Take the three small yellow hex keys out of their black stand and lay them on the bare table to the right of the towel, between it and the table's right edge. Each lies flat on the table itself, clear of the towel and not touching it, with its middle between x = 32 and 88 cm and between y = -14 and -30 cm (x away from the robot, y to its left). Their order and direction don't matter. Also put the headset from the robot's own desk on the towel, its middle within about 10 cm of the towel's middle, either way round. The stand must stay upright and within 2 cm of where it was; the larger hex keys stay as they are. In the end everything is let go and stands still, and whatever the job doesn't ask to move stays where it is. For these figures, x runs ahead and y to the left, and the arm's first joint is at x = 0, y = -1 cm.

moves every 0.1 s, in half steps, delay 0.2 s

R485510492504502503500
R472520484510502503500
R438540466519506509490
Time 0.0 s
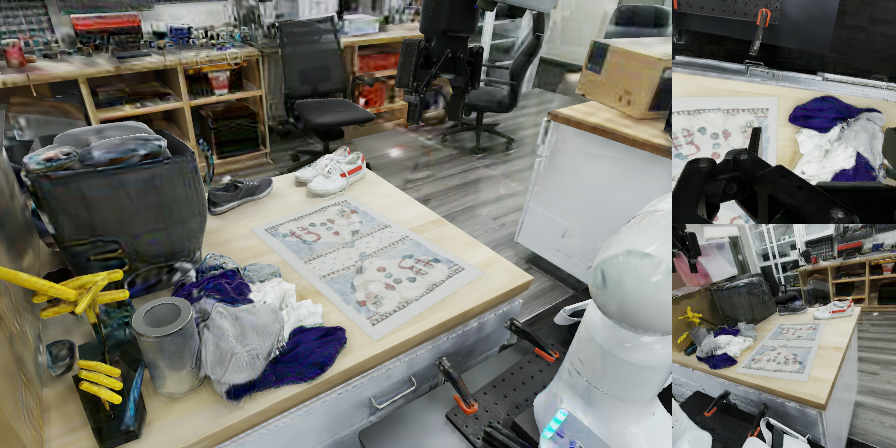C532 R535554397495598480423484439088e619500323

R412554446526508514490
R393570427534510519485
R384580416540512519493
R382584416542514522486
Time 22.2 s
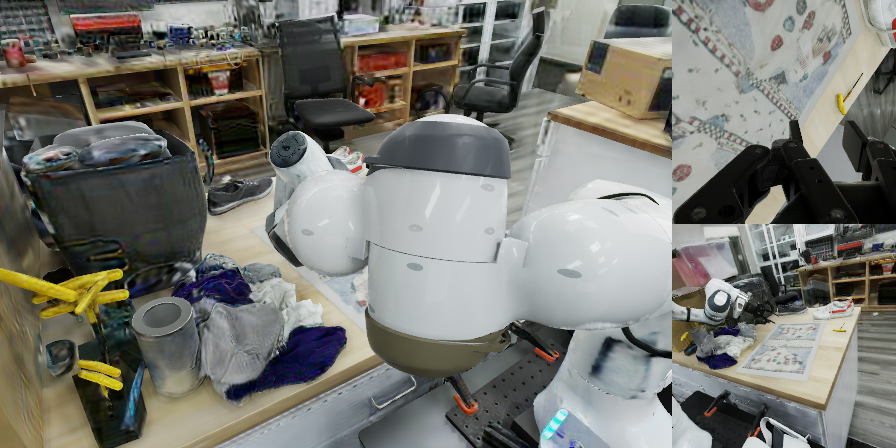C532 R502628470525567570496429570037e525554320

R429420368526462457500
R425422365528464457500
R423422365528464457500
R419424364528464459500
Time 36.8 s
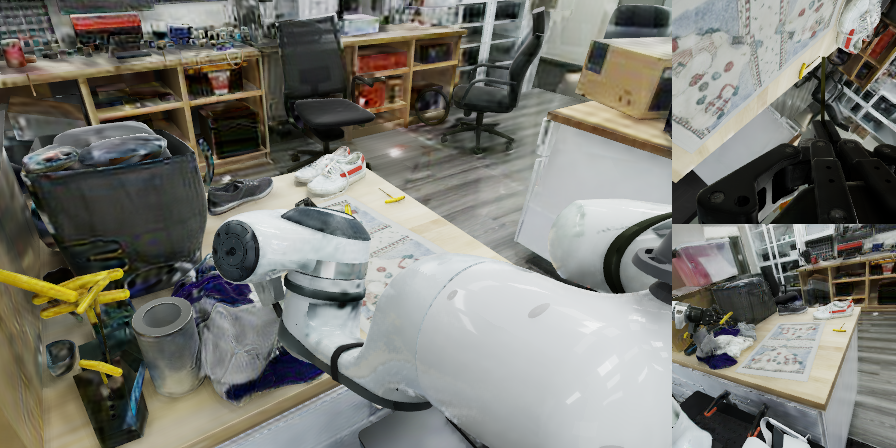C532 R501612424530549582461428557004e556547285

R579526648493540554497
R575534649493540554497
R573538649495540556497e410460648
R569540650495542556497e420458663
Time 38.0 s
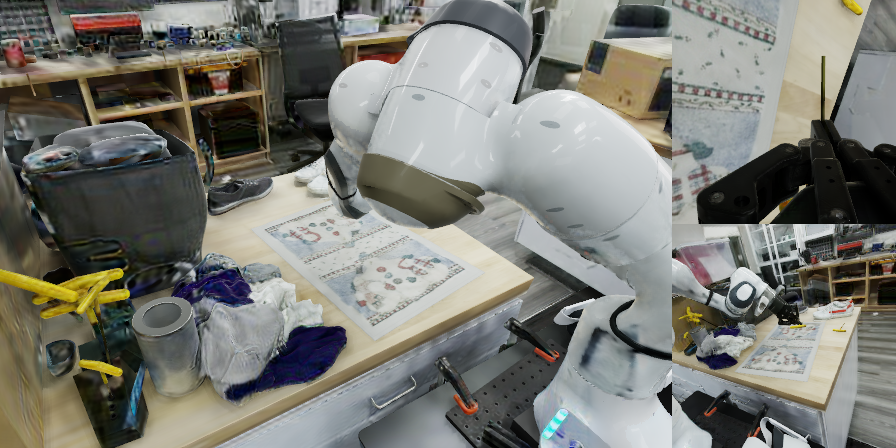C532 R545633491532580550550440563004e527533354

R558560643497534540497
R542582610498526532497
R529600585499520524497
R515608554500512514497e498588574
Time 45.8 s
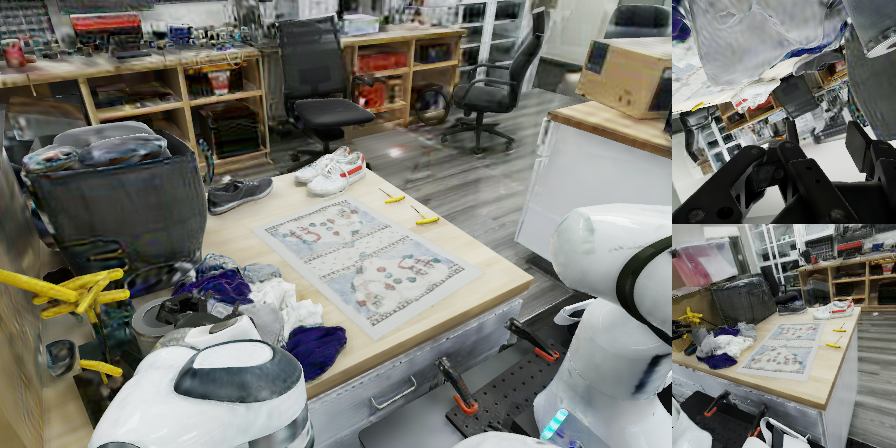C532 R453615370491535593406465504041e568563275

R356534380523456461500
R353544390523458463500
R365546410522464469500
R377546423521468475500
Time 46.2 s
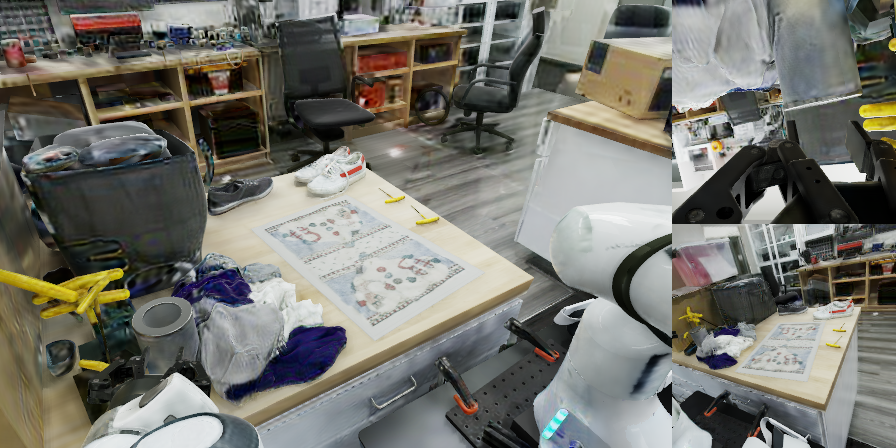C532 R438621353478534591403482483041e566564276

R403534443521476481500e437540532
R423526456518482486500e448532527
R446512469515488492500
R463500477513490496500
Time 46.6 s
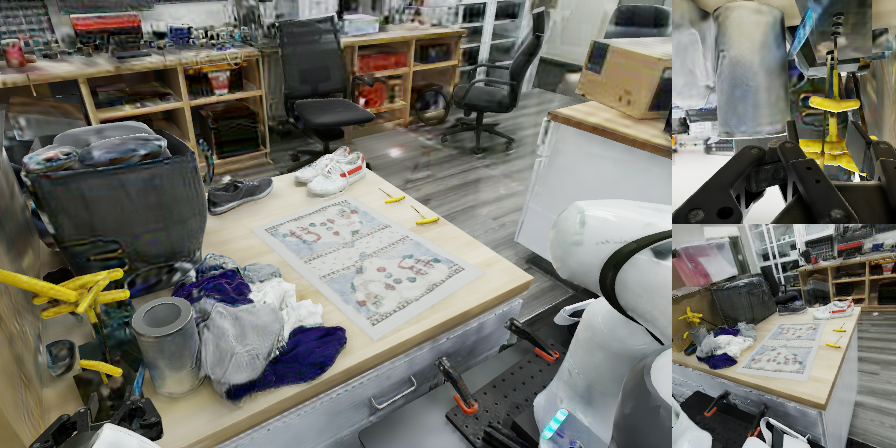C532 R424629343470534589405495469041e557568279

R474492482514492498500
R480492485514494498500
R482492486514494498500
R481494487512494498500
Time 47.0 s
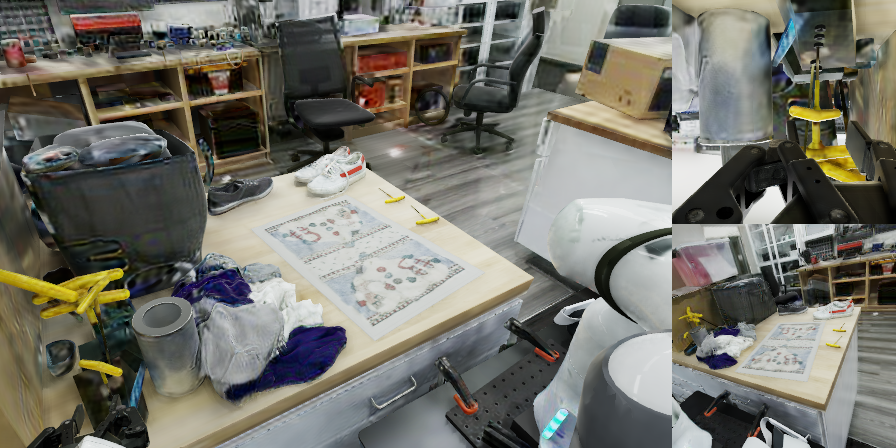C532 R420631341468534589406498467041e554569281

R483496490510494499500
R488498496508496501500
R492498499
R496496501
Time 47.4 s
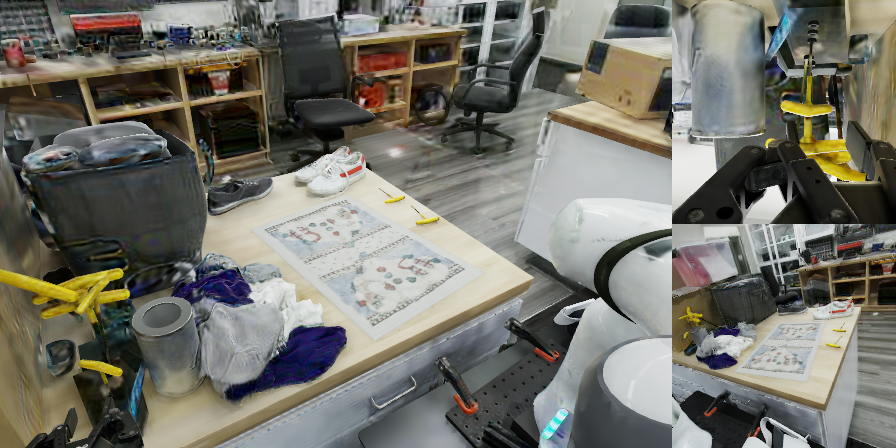C532 R419630339467530589406500465041e554570281

R498494500
R500494500
R502492500
R502494500
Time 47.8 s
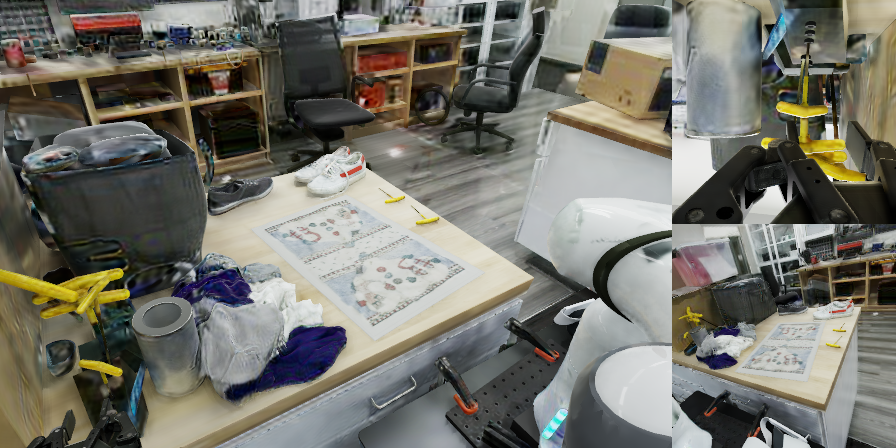C532 R418631339466529590407501464041e553572282

R502496500
hold
hold
hold
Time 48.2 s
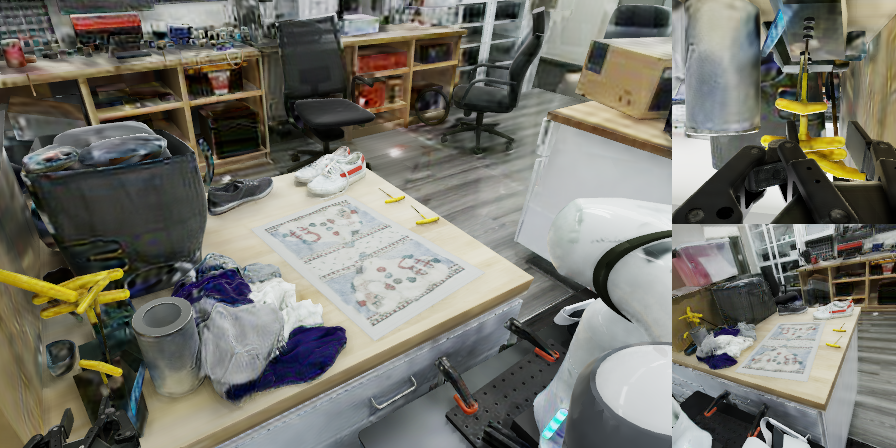C532 R418630340466529590407500464041e553572282

hold
hold
hold
hold
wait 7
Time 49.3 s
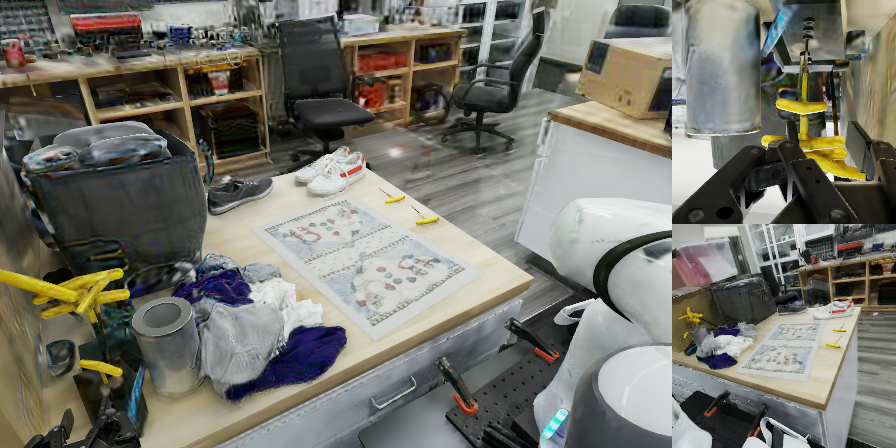C532 R418630339466528590407500464041e553572281

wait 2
R497518506
R494536513
R488566529
R482594544
R470596561e447536537
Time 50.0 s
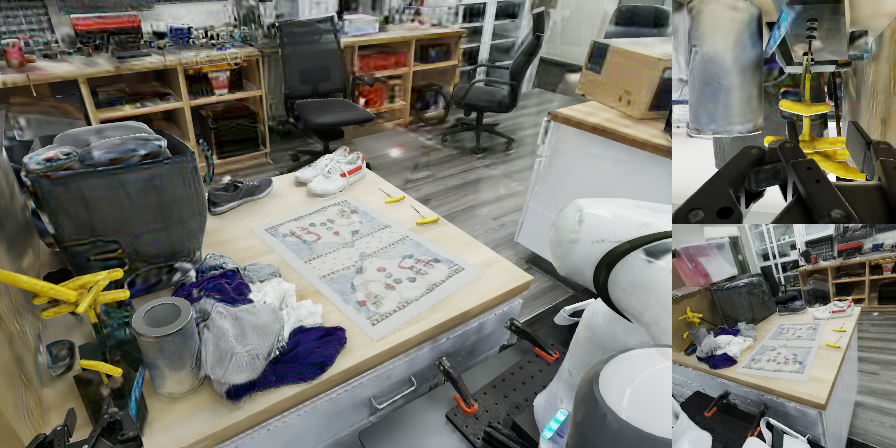C532 R419631340466528590406500465041e553572282

R459586569e439530547
R451560568
R450538562494496499500
R451522552494496499500
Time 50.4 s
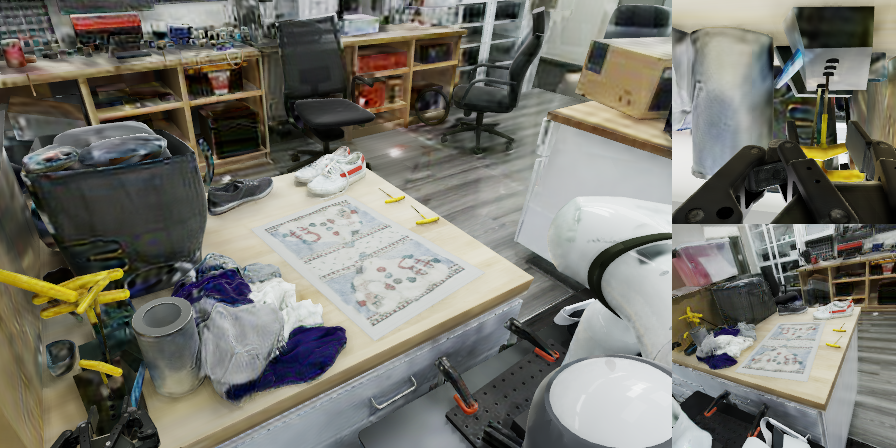C532 R418643351468527591406501466041e549577285

R456516547496496499500
R461516537496496497500
R464514532496494497500e461488535
R467514518498494498500e468488528
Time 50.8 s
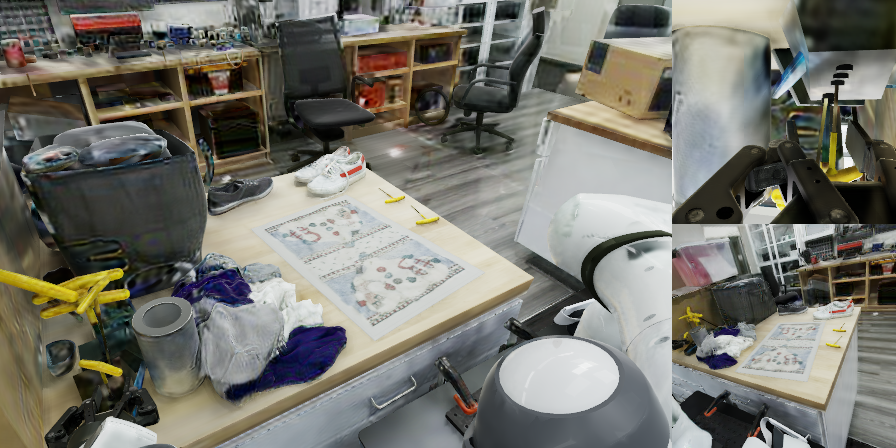C532 R414643360469528591406500467041e543578289

R475518507496494497500
R480520495492496499500
R483518490490496499500
R483516490490496499500
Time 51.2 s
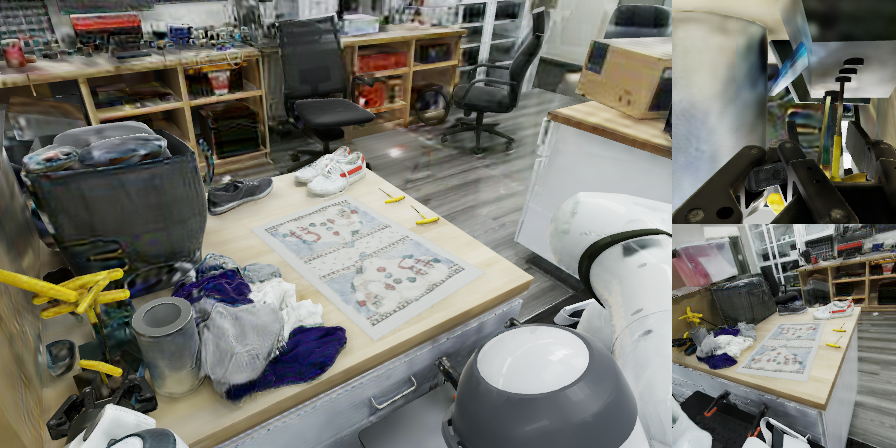C532 R412643364467525591406501466041e541578291

R485516492492498497500
R488514496492498497500
R490510501
R494504501
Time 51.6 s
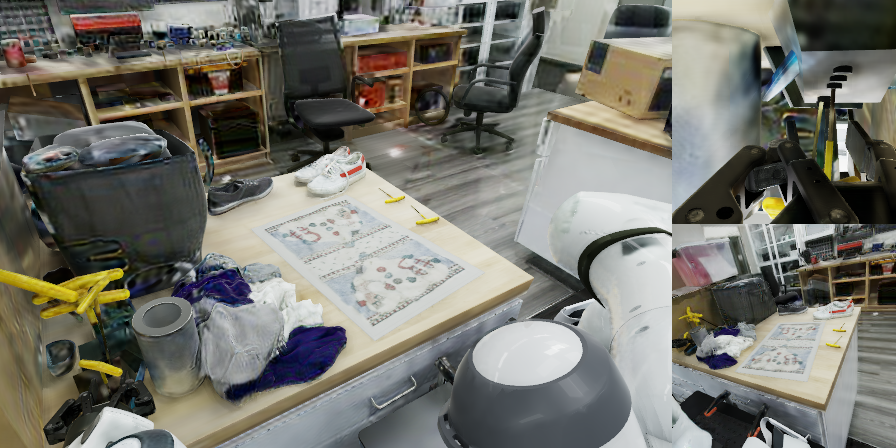C532 R410645362466528590406501465041e540577292

hold
hold
R502502498
R504502499
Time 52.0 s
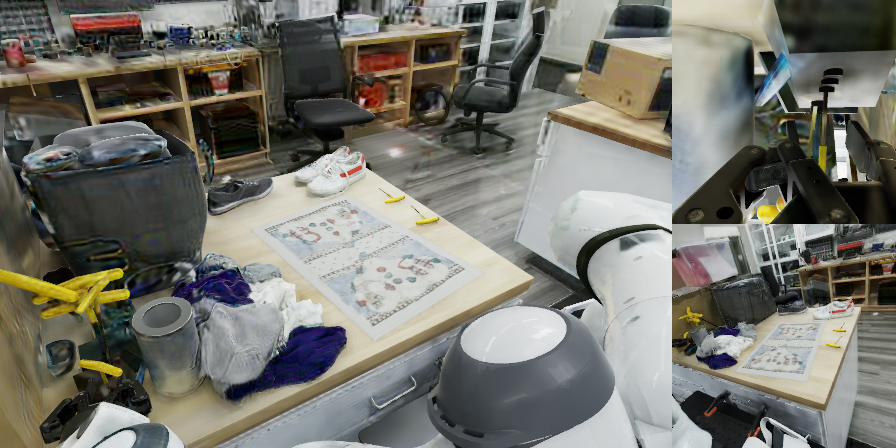C532 R409645363466530589406500465041e539575293

hold
hold
hold
hold
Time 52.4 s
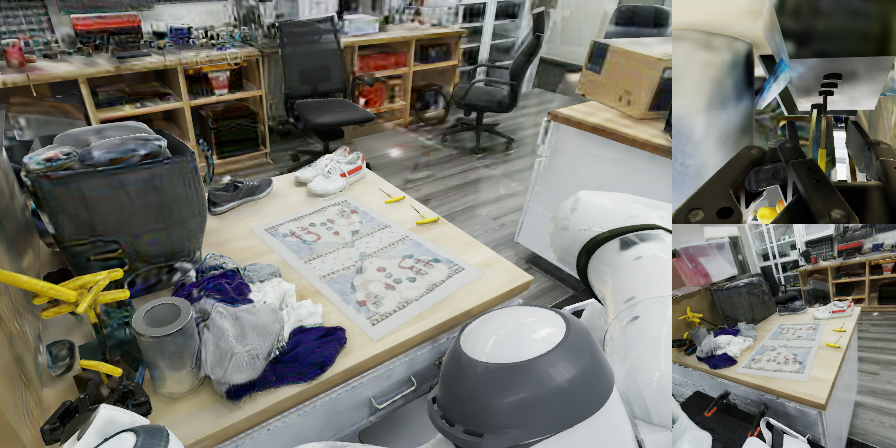C532 R410646362466530589407501464041e539575293

hold
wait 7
R500498502
R498496502
R498496502
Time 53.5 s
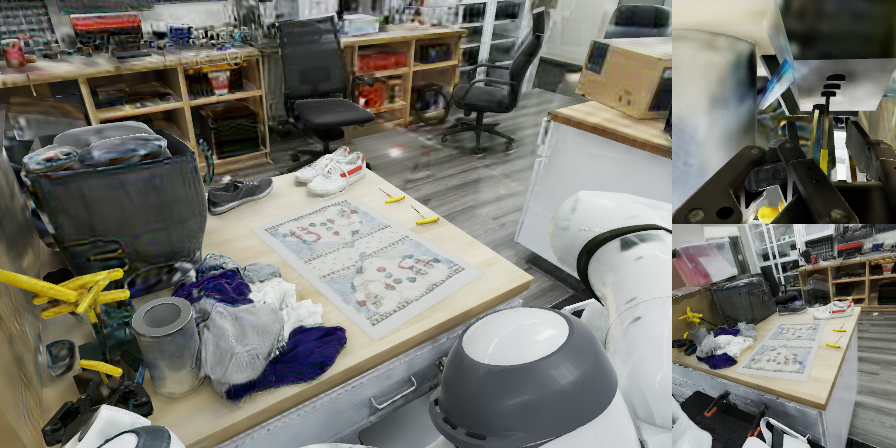C532 R410646362466530589406501465041e539575293

hold
hold
hold
hold
hold
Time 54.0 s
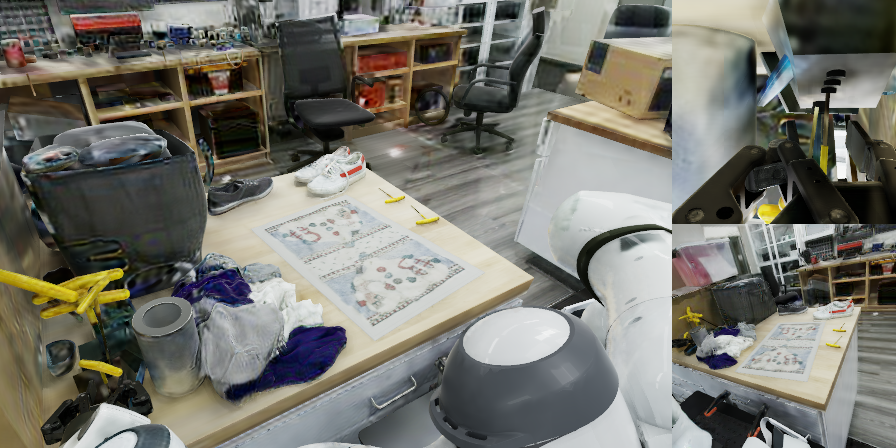C532 R410645362466529589407501465041e539575293

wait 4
R498502500500500502460
R498502500500500502460
R498502500500500502463
R498502500500500502473
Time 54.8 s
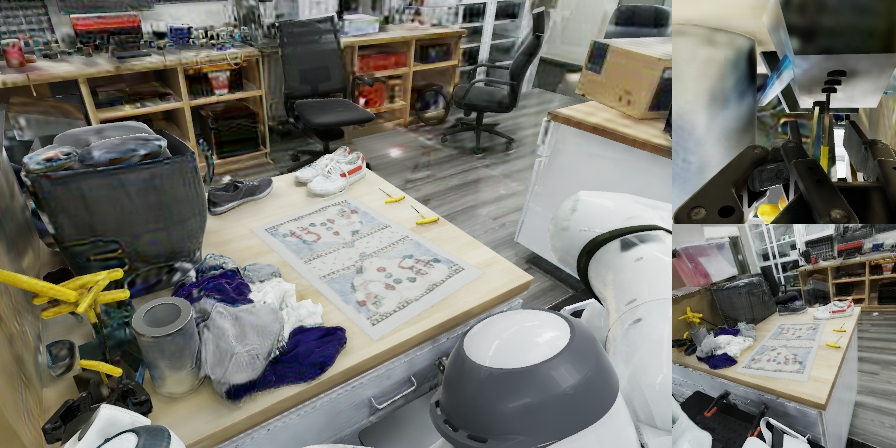C532 R410645363466529590407501464033e539576293

R498492500500500502482e493480505
R498480498498500502492e495470505
R500470500498502502495
R502462500
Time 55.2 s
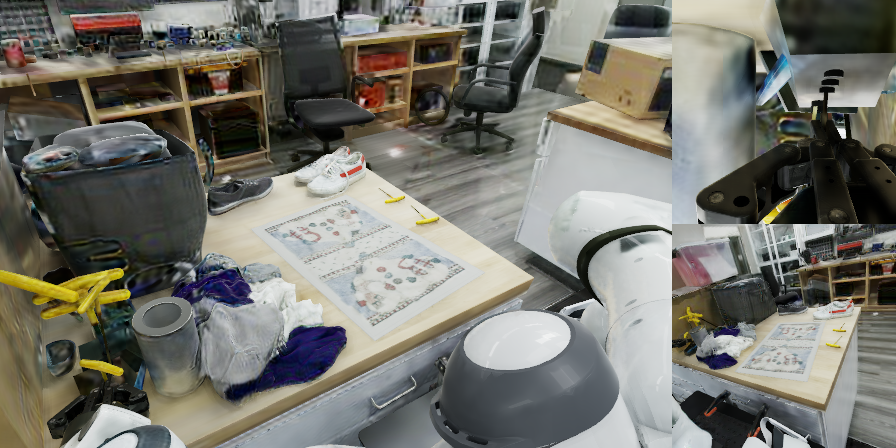C532 R410645362465528590407501464005e539575293

R504454499
R507448495
R512444485
R518442474
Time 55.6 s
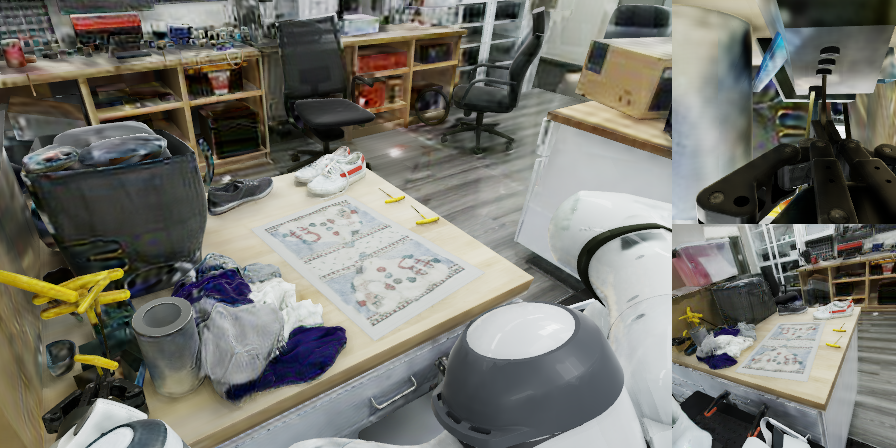C532 R409640363465528590407500464005e540573292

R520438470
R524434471
R524450483499504494496
R523468495499504494496
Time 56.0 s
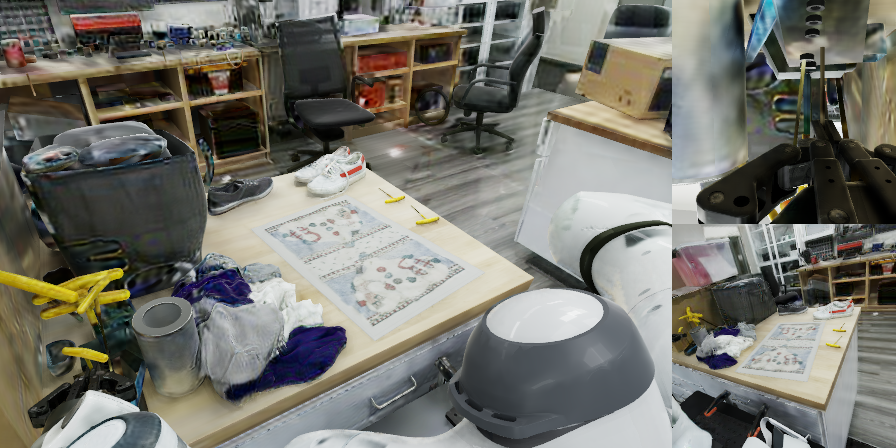C532 R409633359464528589407498463005e541569291

R520484503499504492496
R519492509501504492496
R517494506501504494496
R516494504501504494496
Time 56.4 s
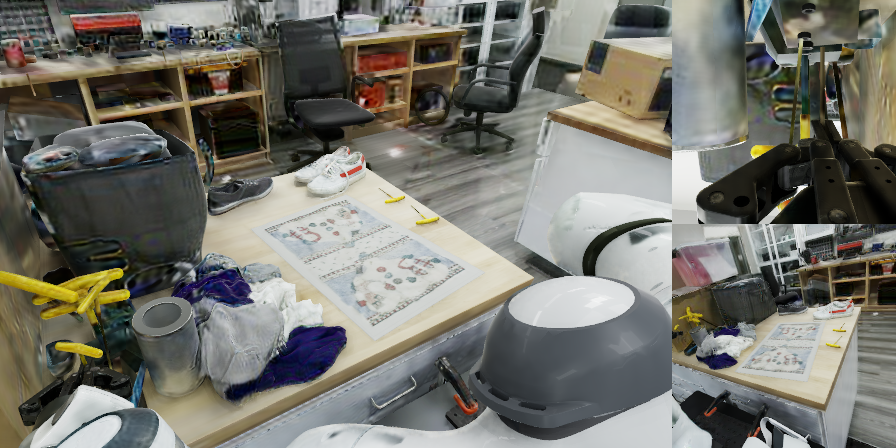C532 R410629357464528589407498463005e543566290

R514496500
R510500497
R509502495
R504504499
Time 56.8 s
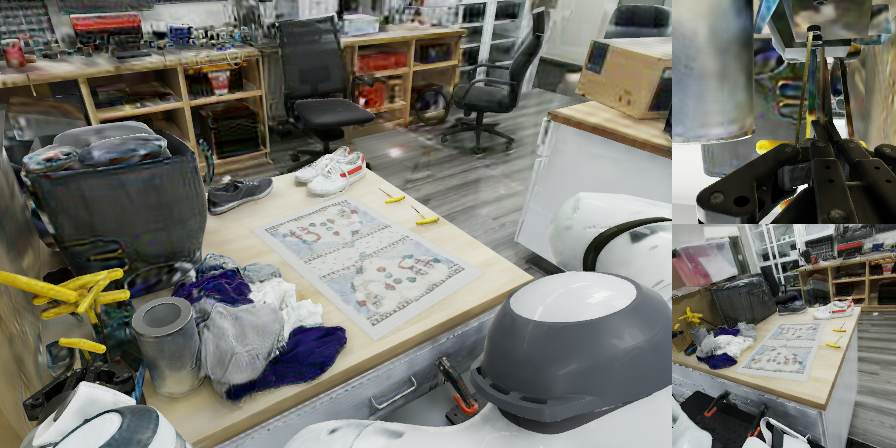C532 R411628358466528590407500465005e543565290

R502504500
R500504502
R497504504
R496502503
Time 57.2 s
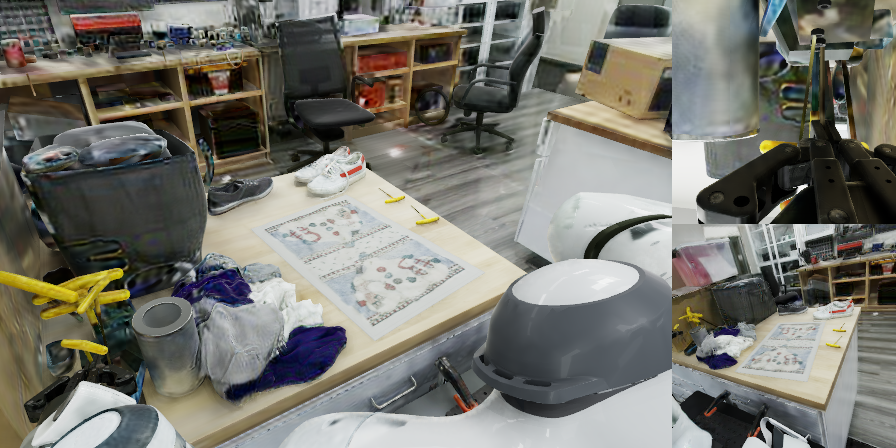C532 R412628357467529590406501465005e543563290

R496500501
R496500501
R496500501
R496500501
R496500501
R494500501
R494500501
R494500499
R494500497
R494500497
R496500497
hold
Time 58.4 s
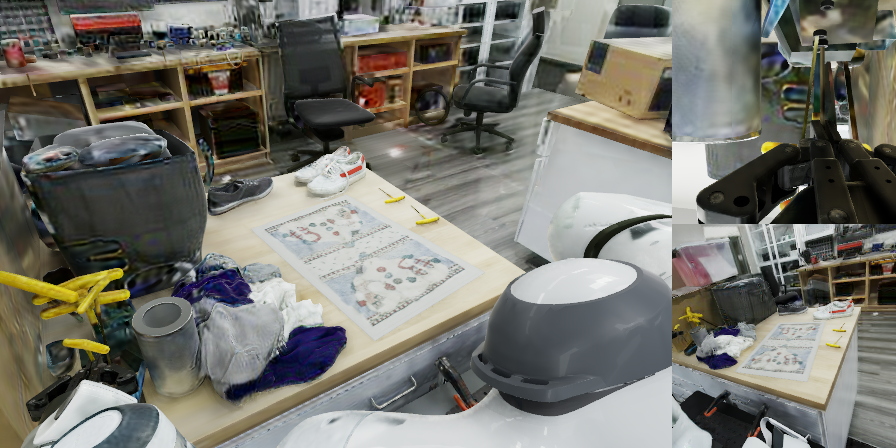C532 R412628358467529590406501465005e543563290

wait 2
R517490496499504506496
R534478490497508510496
R574452477495520522496
R613428466492530529496
R655414472487540539496
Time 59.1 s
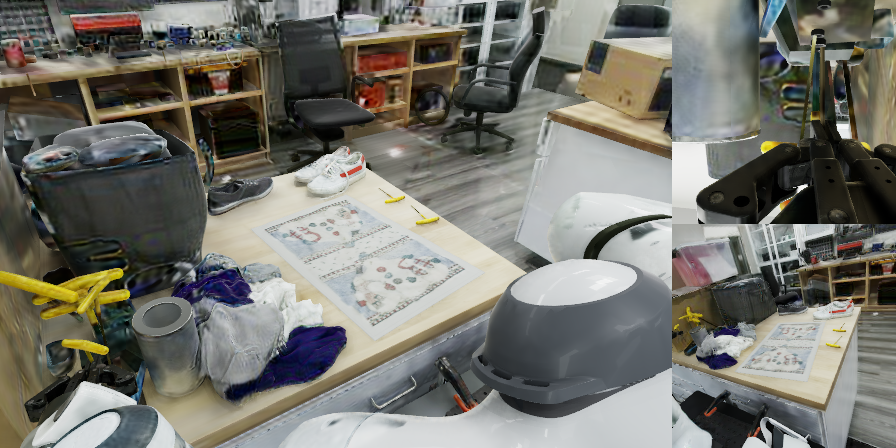C532 R412627357467528590406499466005e545562289

R684410484480548544496
R694426529478552547496
R693444570476552547496e604438461
R683466609475552549496e586452473
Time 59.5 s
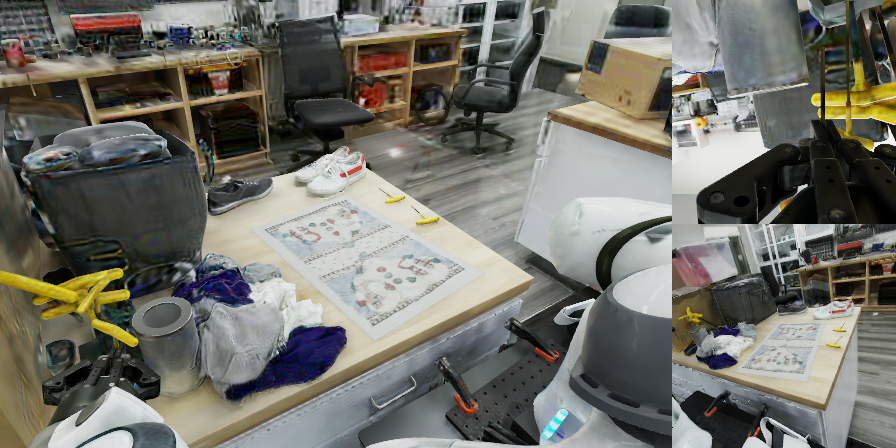C532 R429614353479524595404480484005e555558283

R679478628477554549496
R674488634477552551496
R670494631477552551496
R667502627477550553496e547468492
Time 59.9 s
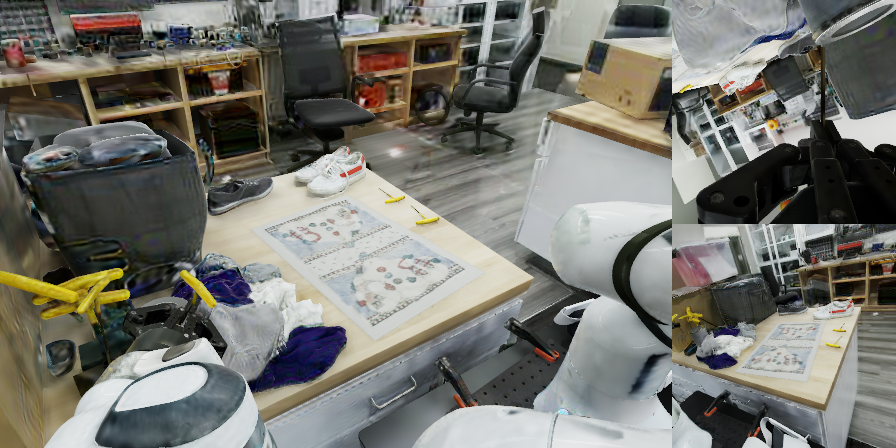C532 R455606371500529596412454514005e566551278

R661510624477546553496e541470495
R657518624479546556496
R655522623481546556496
R655528623481546556496
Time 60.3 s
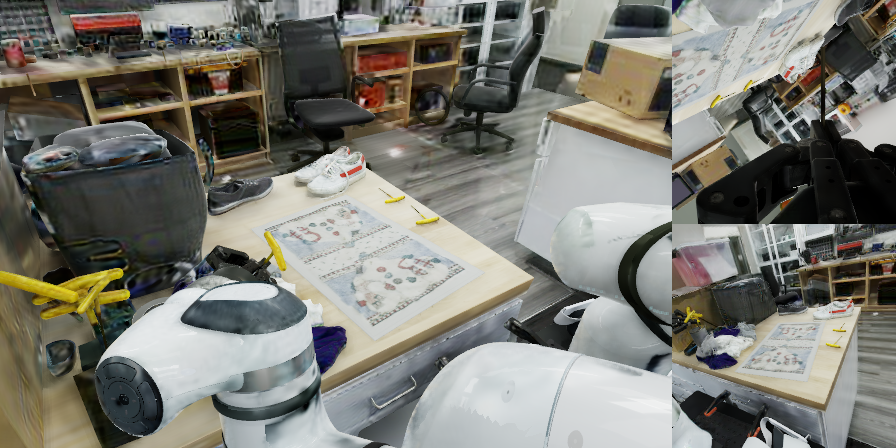C532 R477605391517538591432437539005e568549278

R651532623481546556496
R649540624480546558496e480474517
R645546626480546558496e462472527
R643550628482548558496
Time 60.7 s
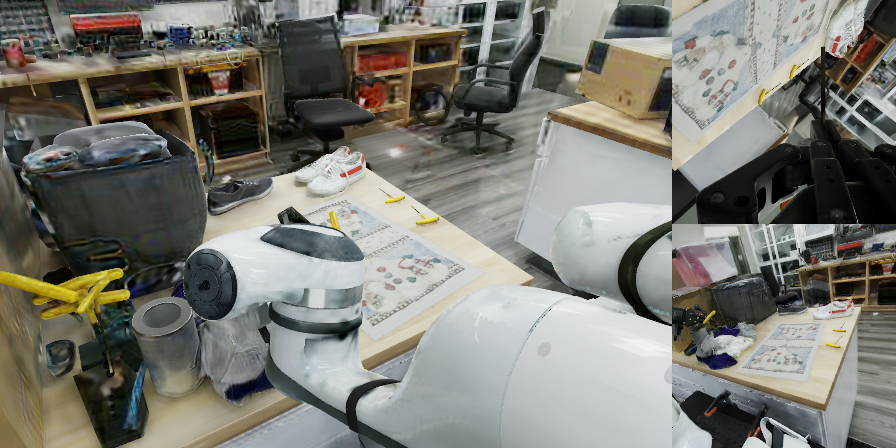C532 R496607408527546585456428553005e567547279

R640550629485548556496
R637554627485548556496
R633560622483548556496e412426601
R632564618482548558496e408412629
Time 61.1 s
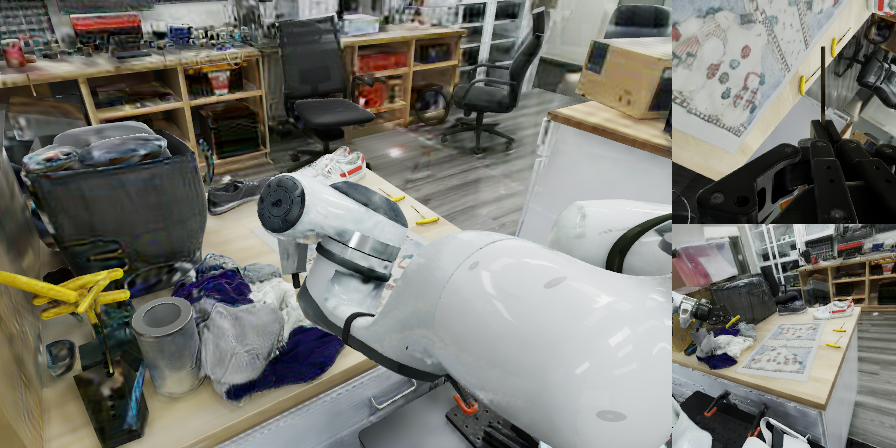C532 R516613429533558574488425565005e557545285

R630568616482546558496
R628570616483546556496
R626572615483546556496
R620572615482546558496
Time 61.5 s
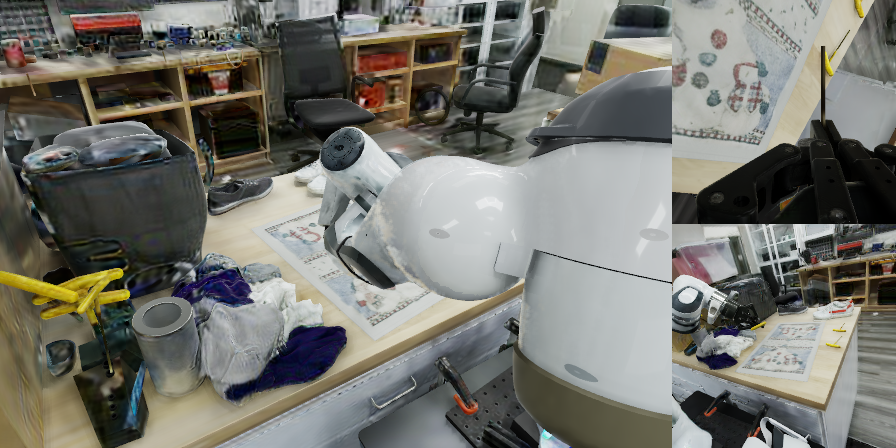C532 R539620452535572561526430567005e541535308

R612570616484546560496
R606566617486546561496e542394764
R601560620488546561496e569412755
R592564615490542557496
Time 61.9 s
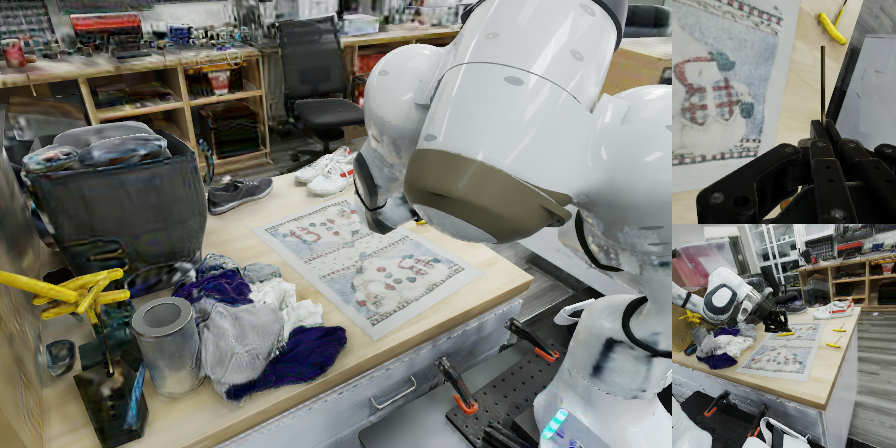C532 R561631471531583547556444561005e536522342

R584568610493540554496
R562584585496532544496
R542596562500524532496
R518600535503514521496e523544604
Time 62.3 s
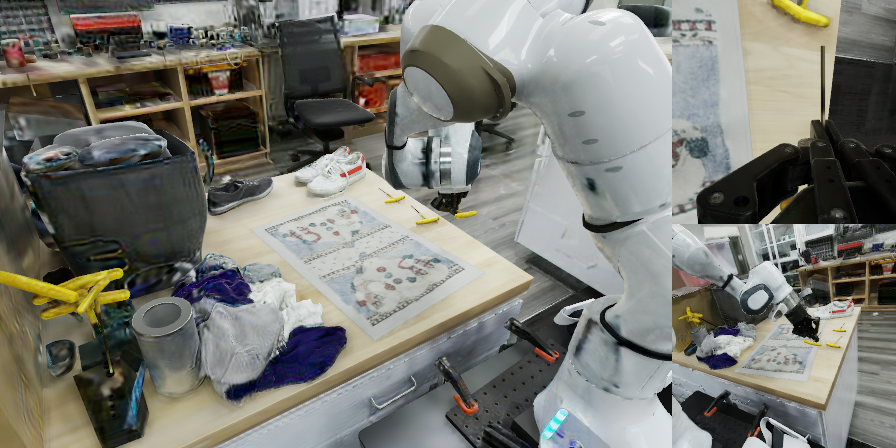C532 R576640486521591536577462551005e543516372

R504604515505508511496e494560576
R502588502504506503496
R506576499504504497496
R512548498505504495496
